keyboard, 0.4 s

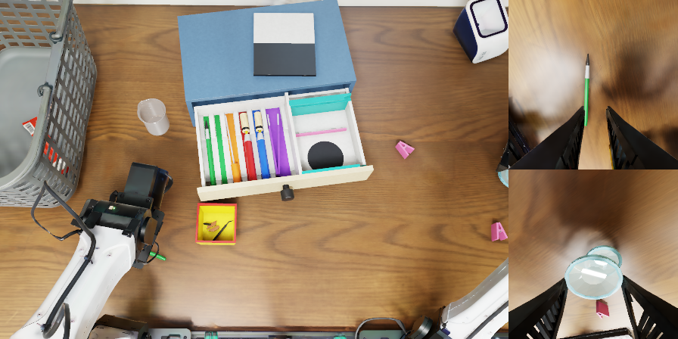R 528 861 293, -5 100 -7, 88 1 -48, 67. L -216 836 164, -23 96 14, 33 -5 94, 29. Camera 898, 0 94 33, 100 0 0

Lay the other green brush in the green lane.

R> a98 r57 w14 q9 x11 L> a2 f24 e1
